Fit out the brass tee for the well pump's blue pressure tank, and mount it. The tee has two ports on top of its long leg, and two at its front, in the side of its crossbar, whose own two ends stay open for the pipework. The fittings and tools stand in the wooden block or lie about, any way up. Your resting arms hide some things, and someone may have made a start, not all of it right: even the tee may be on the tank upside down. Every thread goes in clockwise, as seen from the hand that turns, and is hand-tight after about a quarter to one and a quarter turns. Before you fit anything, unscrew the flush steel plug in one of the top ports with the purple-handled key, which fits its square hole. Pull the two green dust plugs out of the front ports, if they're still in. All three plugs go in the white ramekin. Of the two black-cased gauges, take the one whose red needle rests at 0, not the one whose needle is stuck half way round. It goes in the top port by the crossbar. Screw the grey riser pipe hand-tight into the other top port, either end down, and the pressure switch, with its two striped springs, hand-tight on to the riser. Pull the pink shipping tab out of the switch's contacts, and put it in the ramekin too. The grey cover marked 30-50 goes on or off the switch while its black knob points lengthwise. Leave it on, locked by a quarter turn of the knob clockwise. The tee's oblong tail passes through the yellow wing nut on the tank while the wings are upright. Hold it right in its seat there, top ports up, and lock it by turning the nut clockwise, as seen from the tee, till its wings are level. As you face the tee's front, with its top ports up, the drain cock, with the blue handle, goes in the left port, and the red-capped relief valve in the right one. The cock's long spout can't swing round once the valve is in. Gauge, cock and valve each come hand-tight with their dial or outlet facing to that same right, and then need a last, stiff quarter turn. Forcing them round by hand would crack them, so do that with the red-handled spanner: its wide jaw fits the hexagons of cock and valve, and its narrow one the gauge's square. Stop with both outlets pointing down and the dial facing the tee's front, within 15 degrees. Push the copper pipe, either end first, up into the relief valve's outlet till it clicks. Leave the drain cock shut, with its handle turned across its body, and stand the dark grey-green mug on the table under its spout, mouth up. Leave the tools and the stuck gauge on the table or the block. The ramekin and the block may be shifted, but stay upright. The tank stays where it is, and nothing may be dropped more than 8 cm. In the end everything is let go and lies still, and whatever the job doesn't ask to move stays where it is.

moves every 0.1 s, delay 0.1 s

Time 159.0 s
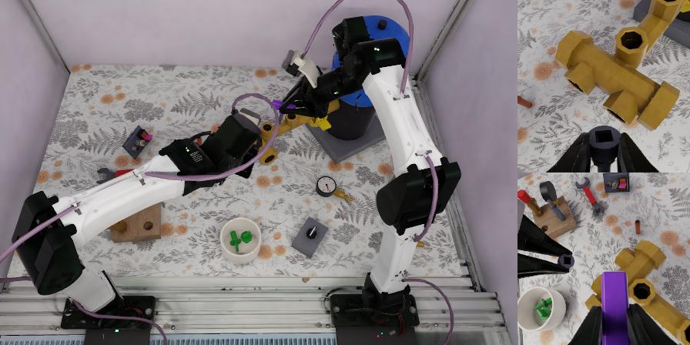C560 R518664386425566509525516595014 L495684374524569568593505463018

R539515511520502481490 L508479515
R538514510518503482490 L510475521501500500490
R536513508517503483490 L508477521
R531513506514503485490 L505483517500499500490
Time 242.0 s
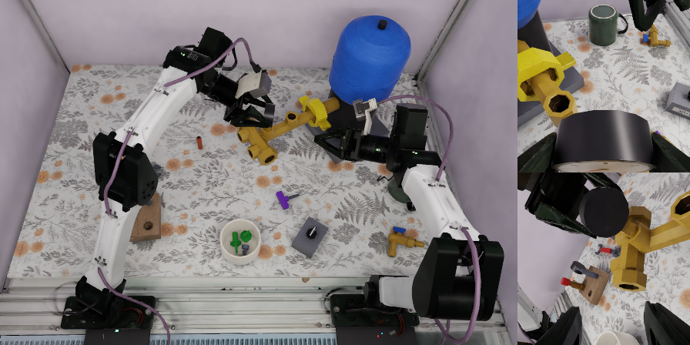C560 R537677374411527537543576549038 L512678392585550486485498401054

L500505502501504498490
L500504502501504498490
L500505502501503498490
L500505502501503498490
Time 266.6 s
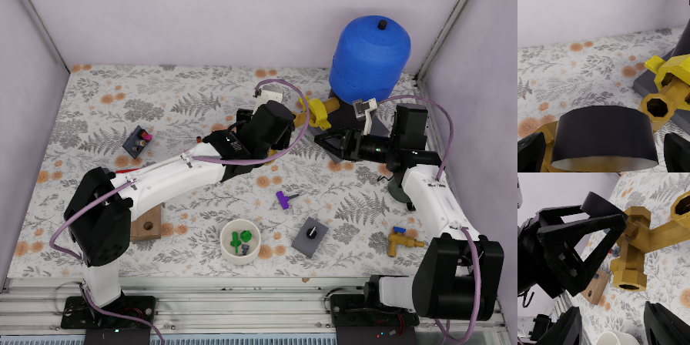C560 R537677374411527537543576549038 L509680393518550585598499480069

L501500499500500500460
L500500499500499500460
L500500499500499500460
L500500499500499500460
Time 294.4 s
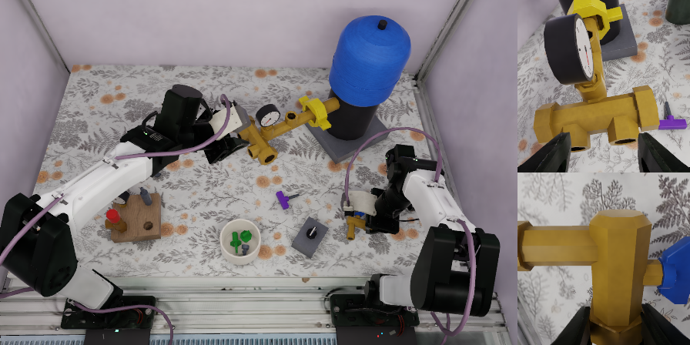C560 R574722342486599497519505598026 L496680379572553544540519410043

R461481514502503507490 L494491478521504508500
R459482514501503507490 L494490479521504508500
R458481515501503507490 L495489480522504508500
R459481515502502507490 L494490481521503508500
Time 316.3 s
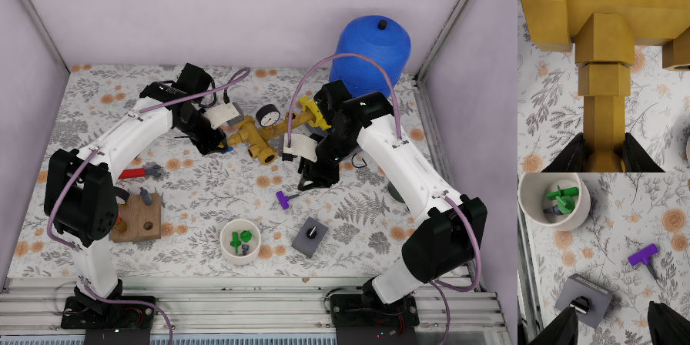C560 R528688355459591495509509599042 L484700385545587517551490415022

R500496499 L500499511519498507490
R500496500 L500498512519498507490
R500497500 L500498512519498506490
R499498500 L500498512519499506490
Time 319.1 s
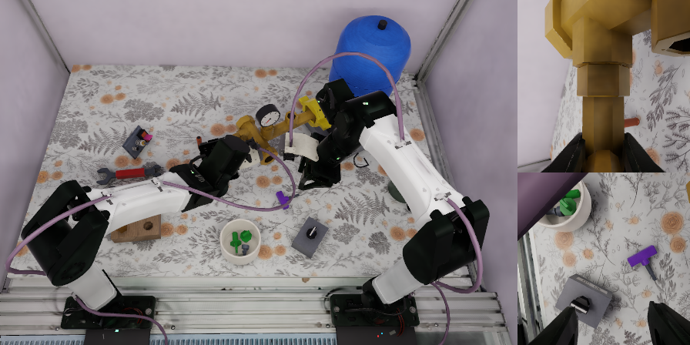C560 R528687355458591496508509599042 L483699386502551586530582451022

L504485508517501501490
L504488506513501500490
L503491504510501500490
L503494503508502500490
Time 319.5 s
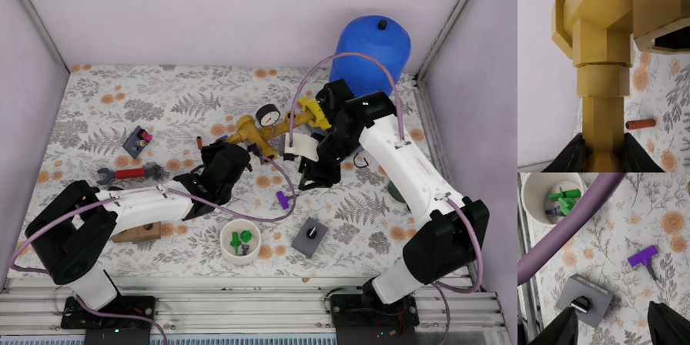C560 R529687355458591495508509599042 L483699386499541591524588460022

L503497502507502500490
L503499501505503500490
L503498501504503500490
L503498502503503499490
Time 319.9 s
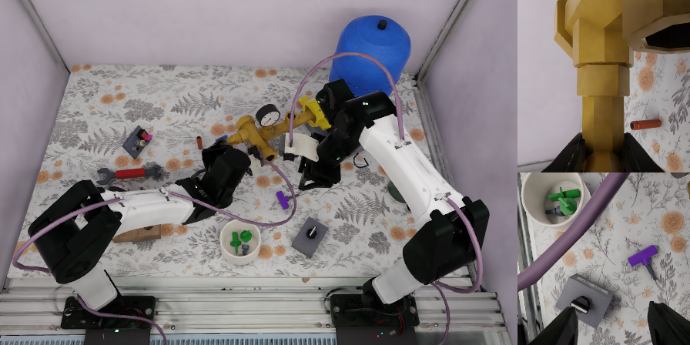C560 R529687355458591495508509599042 L483699386498537593523591464022

L503498502502503499490
L503498502502503499490
L503498502502503499490
L503498502502503499490
L503498501502503499490
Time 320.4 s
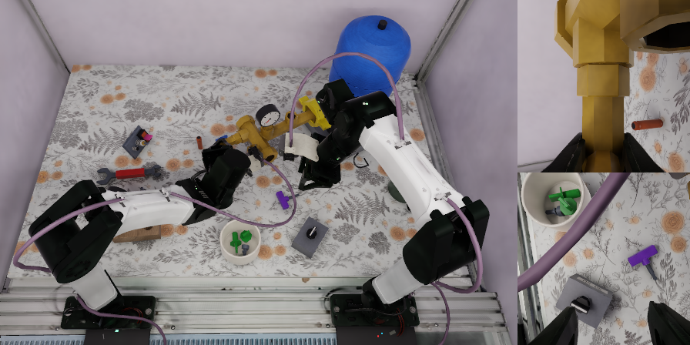C560 R529687355458591495508509599042 L483699386498537593522591465022

L503498502502503498490
L503498502502503498490
L503498502502503498490
L503498502501503498490
L503498502501503498490
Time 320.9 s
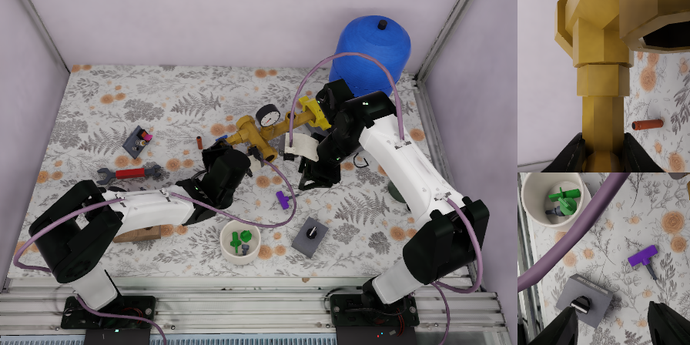C560 R529687355458591495508509599042 L483699386498536593522591465022

L503498502501503499490
L501499501501502499490
L500500500500500500490
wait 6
L500500500500500500523
L500500500500500500523
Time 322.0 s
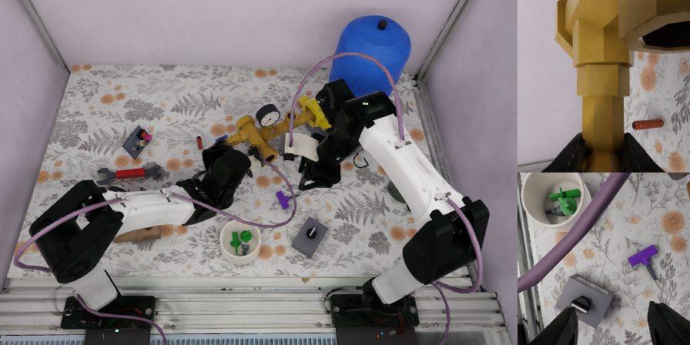C560 R529687355458591495508509599042 L483699386498536593522591465022

L500500500500500500522
L495499501
L493499502
L493499501
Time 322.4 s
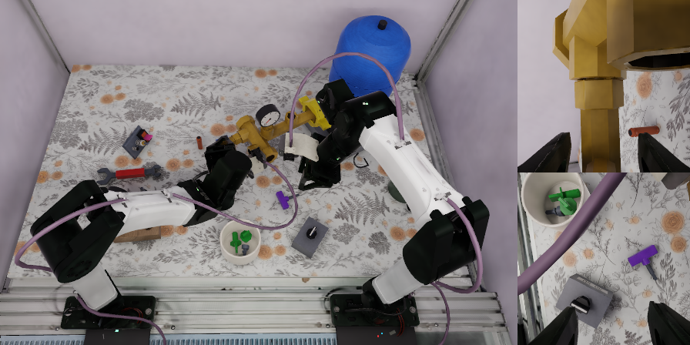C560 R529687355458591495508509599042 L486699385501536593522591464043

L493499501
L491500494499497502500
L488500488499496503500
L491495479499497503500
L493489473
L500482469502502498500
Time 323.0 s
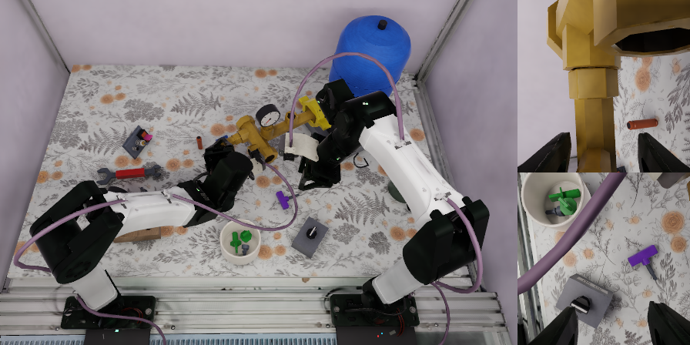C560 R529687355458591495508509599042 L485699383499537593521591464043

L503480469503505496500
L501483475504510495500
L500485481504513494500
L493492486505517495500
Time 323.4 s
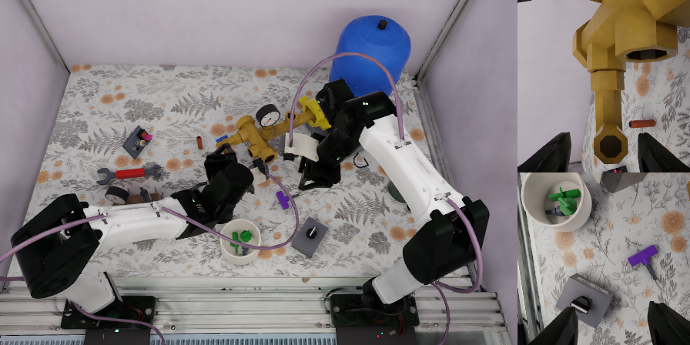C560 R529687355458591495508509599042 L487693375506534594522591465043

L492494490505518496500
L493497494505516497500
L494496498504511498500
L497496498504509498500
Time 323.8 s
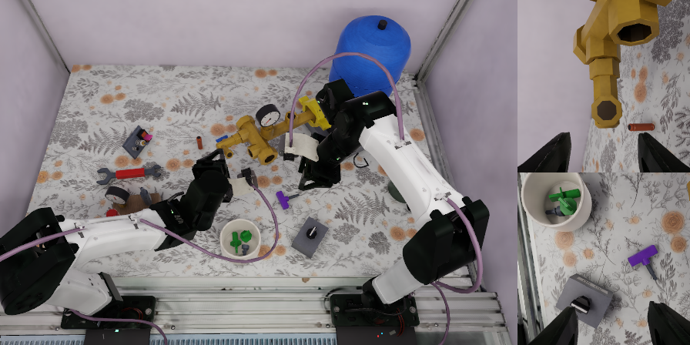C560 R529687355458591495508509599042 L484693372519532593520591465043

L496499497503507499500
L492500497502505499500
L491500498502504500500
L491500498502504500500
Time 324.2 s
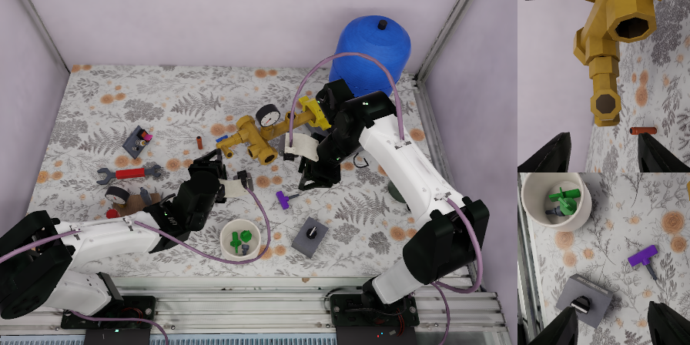C560 R529687355458591495508509599042 L483694372523530592519592465043

L493500498502503499500
L495500498501503499500
L497498498
L498498498
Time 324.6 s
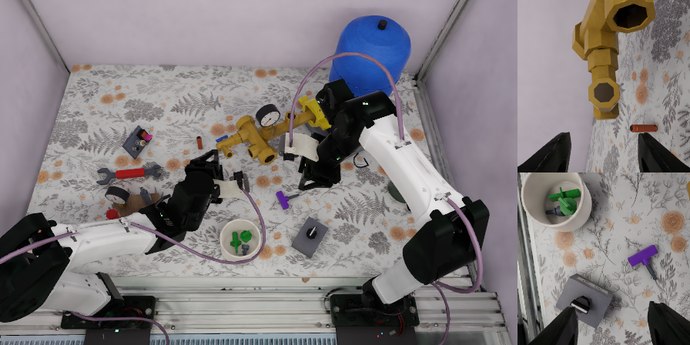C560 R529687355458591495508509599042 L481694372524530592518592465043

L498498498
L497498498
L497498498
L498499499
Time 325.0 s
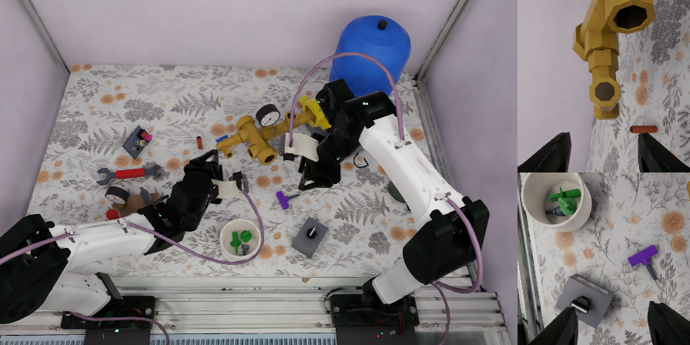C560 R529687355458591495508509599042 L481694372526530592518592465043

hold
hold
hold
hold
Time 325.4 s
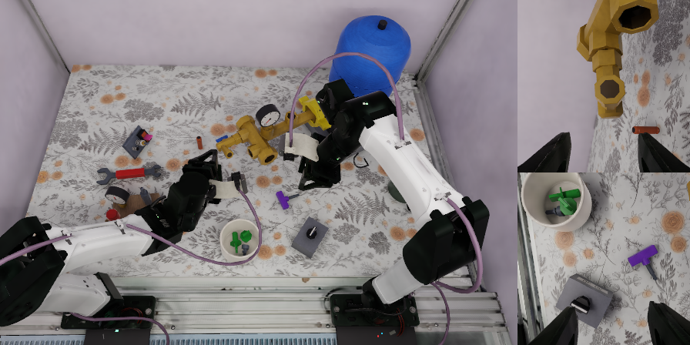C560 R529687355458591495508509599042 L481693372527529592519592466043

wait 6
L502500501501501496500
L503499503502502492500
L502503504501502492500
L501506506500502493500
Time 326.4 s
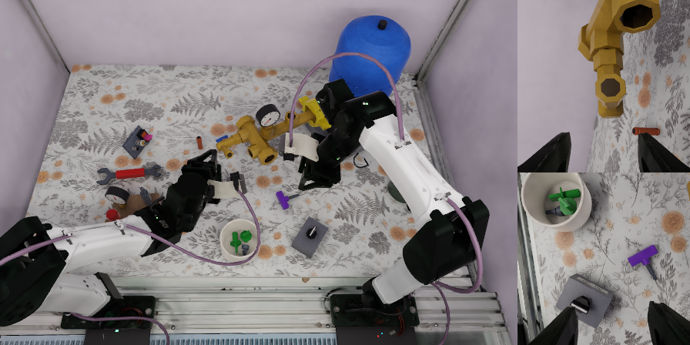C560 R529687355458591495508509599042 L480694372528527592520592467043

L504505508500502494500
L506503510500502494500
L509503514500502495500
L510503517500502496500
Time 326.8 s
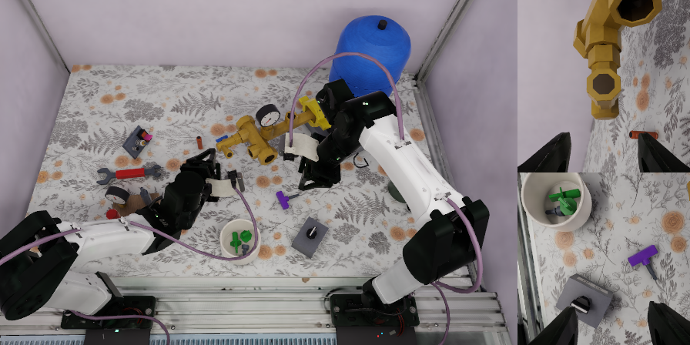C560 R529687355458591495508509599042 L480696374529527592523591466043

L512501521500501497500
L513496522501501496500
L515489521502501495500
L513486516503501495500
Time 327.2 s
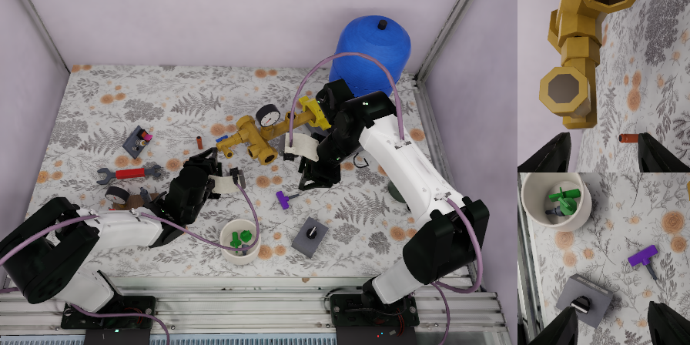C560 R529687355458591495508509599042 L480702379529530591522590463043

L512487514503501496500
L512490512502502496500
L512491513502501497500
L510491514502501497500
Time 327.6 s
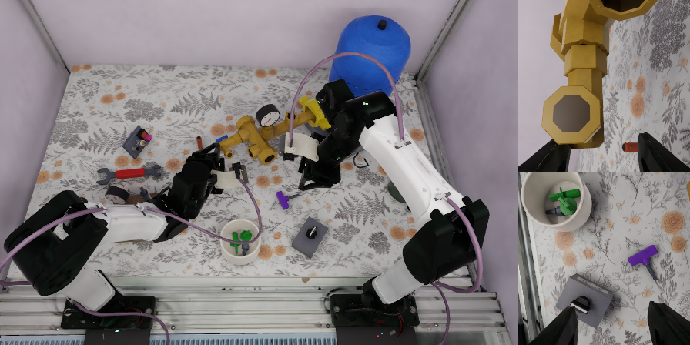C560 R529687355458591495508509599042 L481701382529529591523590464043

L510491513502501497500
L510491513502501497500
L509491511502501497500
L509490509502501497500
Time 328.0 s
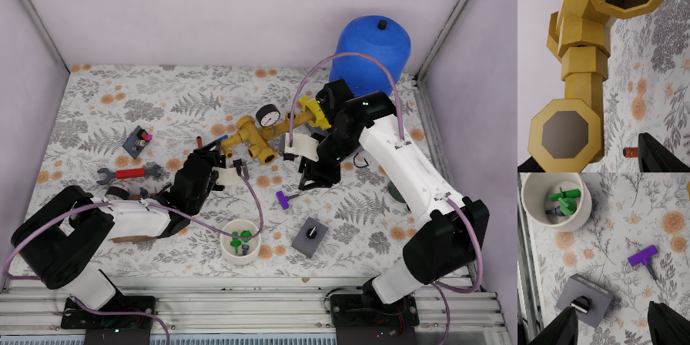C560 R529687355458591495508509599042 L482702384529529591523590464043

L508489507502501497500
L508489506502501498500
L508489506502501498500
L508489506502501498500
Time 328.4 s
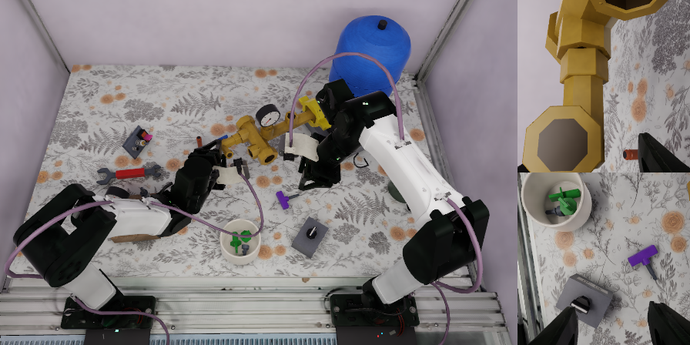C560 R529687355458591495508509599042 L482702385529529591523590464043

L507491504
L504496502
L502500500500500500460
L501501499500500500460
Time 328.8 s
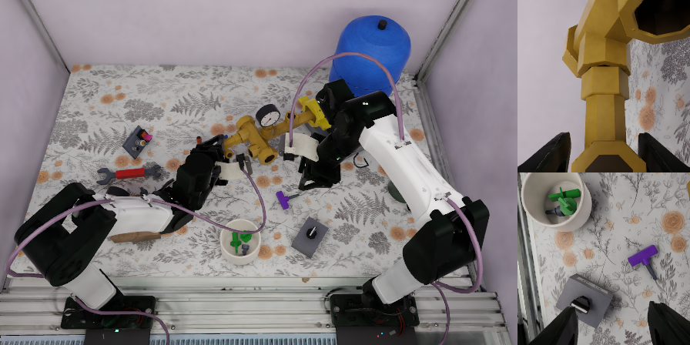C560 R529687355458591495508509599042 L484699386530527592525590465037

L501501499500500500471
L501500499500500500479
L500500499500500500479
L500500500500500500479
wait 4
L500491502504500499490
L500481504509499498490
L502483503512500501490
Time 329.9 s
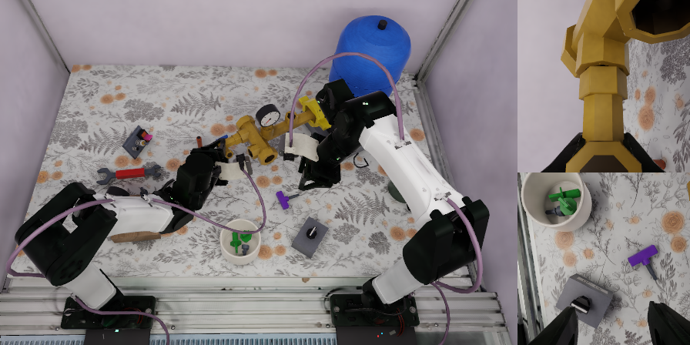C560 R529687355458591495508509599042 L484699386530527592525591466022

L503485501516500503490
L502486500518500504490
L502486499518500503490
L502483499519500503490
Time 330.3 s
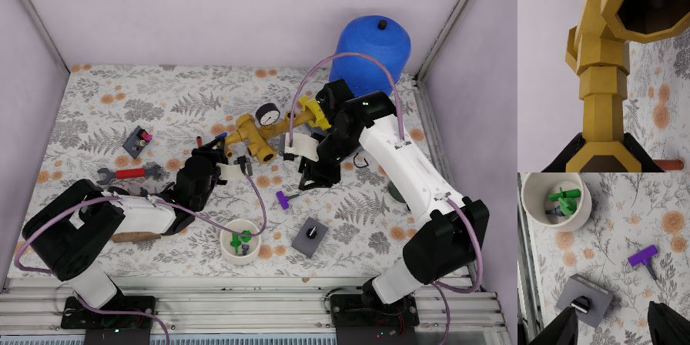C560 R529687355458591495508509599042 L484699387528520594518595475022

L501480498520500503490
L502484498517500502490
L502488497513501501490
L502492497509501500490
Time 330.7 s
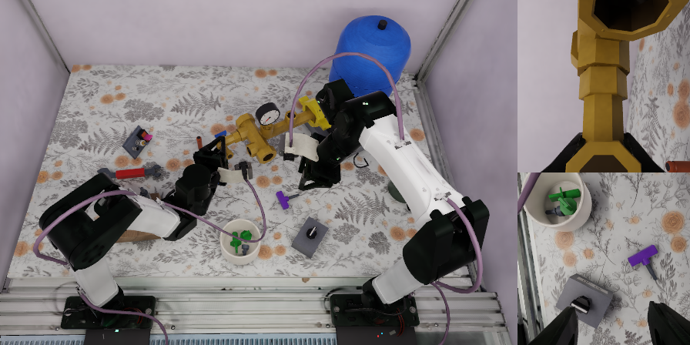C560 R529687355458591495508509599042 L484698387526510596511599487022

L502495497507501500490
L502498497505501500490
L502501496504501501490
L501502497503501501490
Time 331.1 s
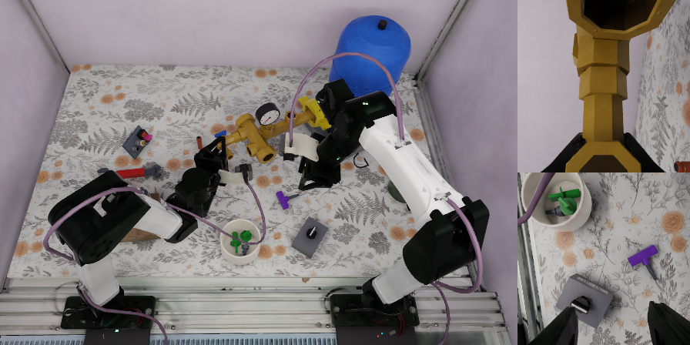C560 R529687355458591495508509599042 L484698387525505597508599492022

L502502497
L502502497
L502502497
L502502497
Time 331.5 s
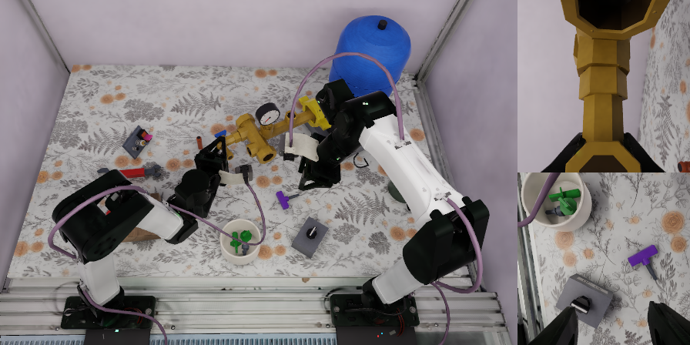C560 R529687355458591495508509599042 L484698387525504597507600494022

L502502497
L502503497
L502503497
L502503497
L502503497
L502503497
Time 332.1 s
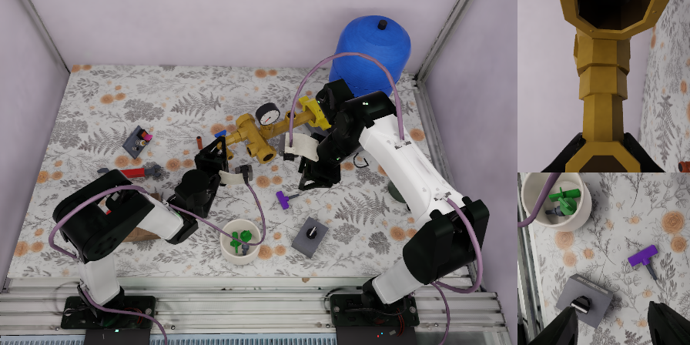C560 R529687355458591495508509599042 L484698387525503597507600495022

L502502497
L502503497
L502503497
L500501499
L498500502500499500490
L498500501
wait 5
L499500501500500500523
L499500501500500500523
L499500500500500500522
hold
hold
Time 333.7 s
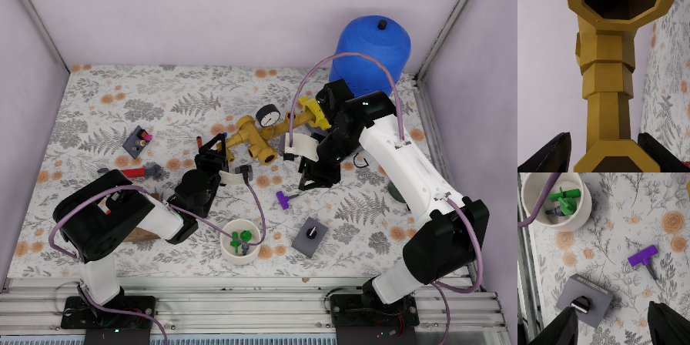C560 R529687355458591495508509599042 L484698387525503597507600495043

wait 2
L499501494
L497502488499499500500
L494511480496500504500
L490520472492500508500
L481524471487499513500
L474524475484498516500
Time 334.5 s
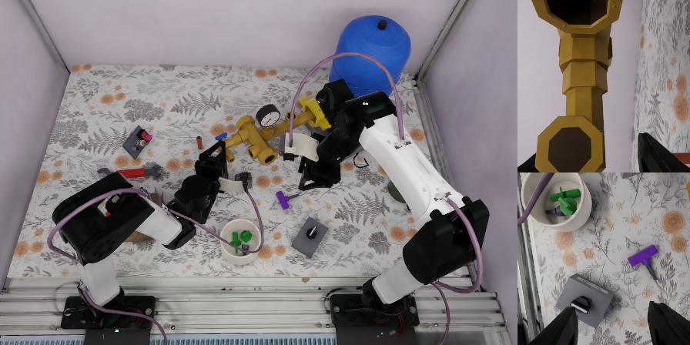C560 R529687355458591495508509599042 L484701383527508596503600491043

L465526482479496519500
L459528486476495520500
L456527489473495520500
L453525491472494518500
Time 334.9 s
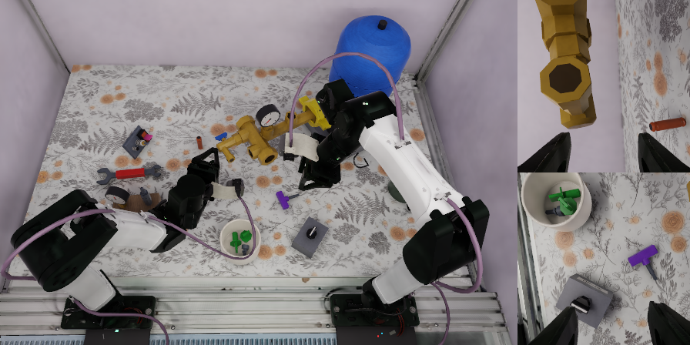C560 R529687355458591495508509599042 L477702379524524594491597478043

L456522492471494516500
L460518492471495513500
L461519491471494512500
L461519490470494510500
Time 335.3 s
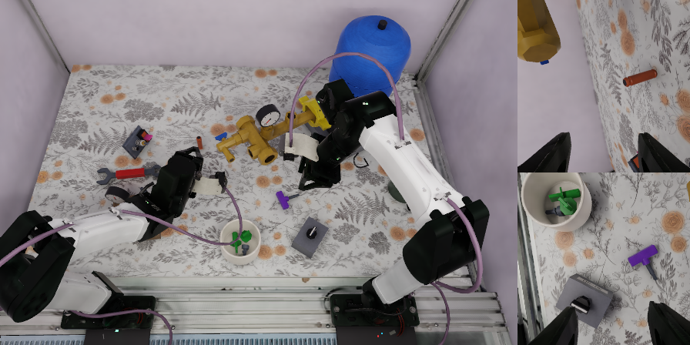C560 R529687355458591495508509599042 L465704379513546588482588457043

L462520488469494509500
L462519487469494507500
L463519487469493505500
L464523486468492504500
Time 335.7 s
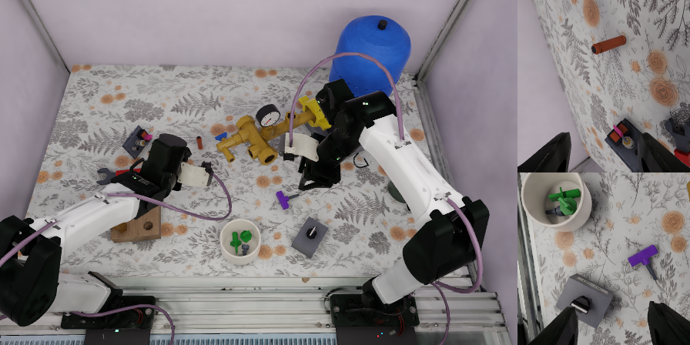C560 R529687355458591495508509599042 L455705381504565576480575437043

L465528485467492503500
L466528484466492502500
L466527483467491501500
L468524483467491499500
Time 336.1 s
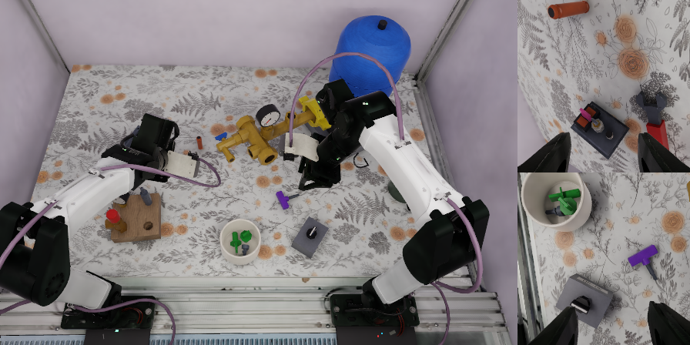C560 R529687355458591495508509599042 L445709382497582557486556419043

L469524484468490498500
L470524484469490497500
L470524486470489496500
L472523486472489496500
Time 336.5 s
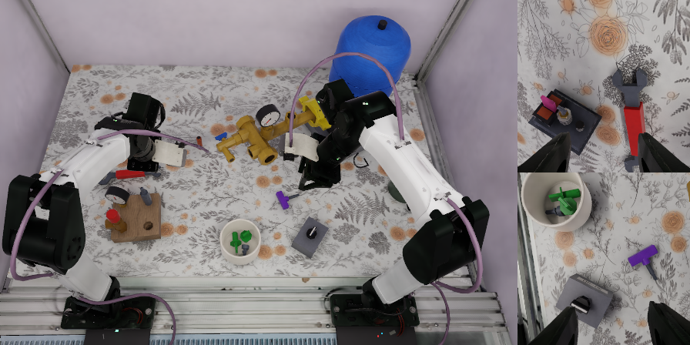C560 R529687355458591495508509599042 L436714384494593536496535407043

L480517485478492496500
L484515483480493496500
L488512482482494496500
L488511485483494496500
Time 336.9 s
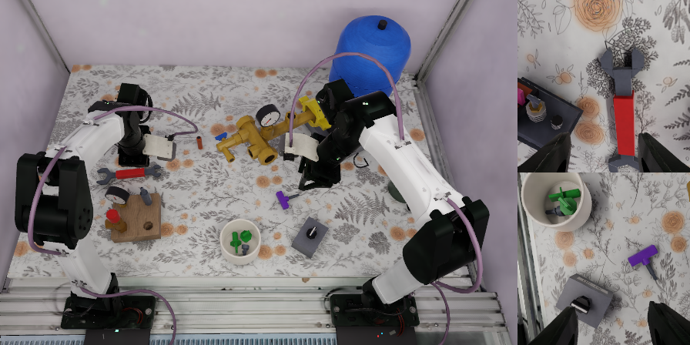C560 R529687355458591495508509599042 L429719386495598520505520402043

L488511485484494496500
L491508482486496497500
L494507482487496497500
L494506483488496497500
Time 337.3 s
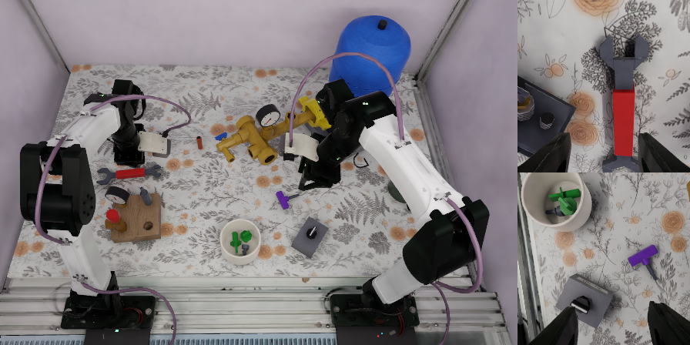C560 R529687355458591495508509599042 L426722387496599512510513401043

L494507485488496497500
L492508485487496497500
L492507484488496497500
L495505483489497497500
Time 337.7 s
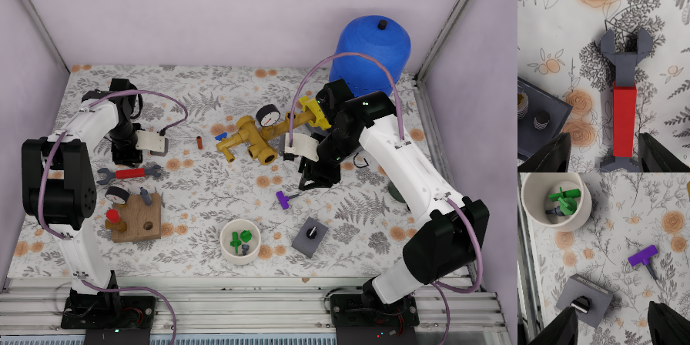C560 R529687355458591495508509599042 L424724388498600508512508401043

L497503482490498498500
L499502482491498498500
L500501483492499498500
L500502483492499498500
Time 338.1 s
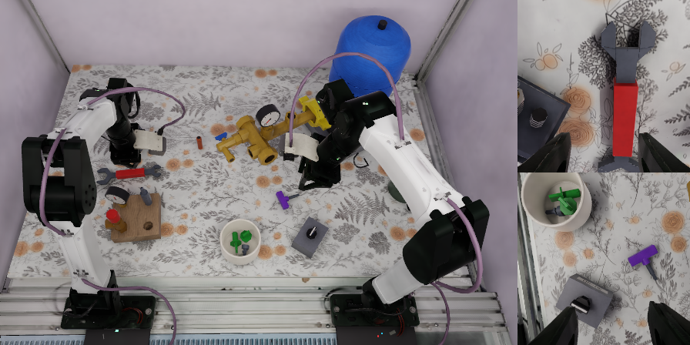C560 R529687355458591495508509599042 L423724388498600506514506401043

L500502483492499499500
L499502484492499499500
L499501487494499499500
L499501491496499499500
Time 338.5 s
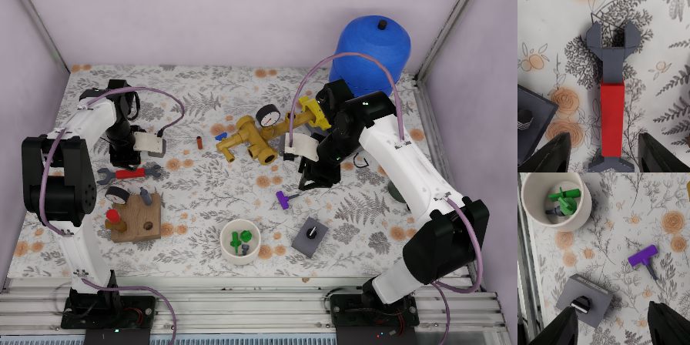C560 R529687355458591495508509599042 L423725385499600501514502401043

L500500496
hold
hold
hold
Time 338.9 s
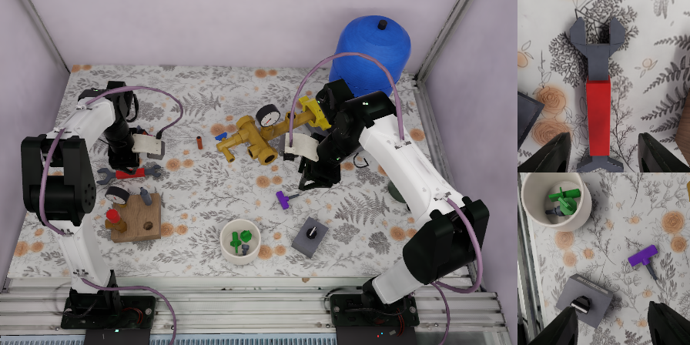C560 R529687355458591495508509599042 L423725383500600498515498401043

hold
L502503506503501499500
L503507510506501497500
L502513510506501497500
L501518507505501497500
L500522501
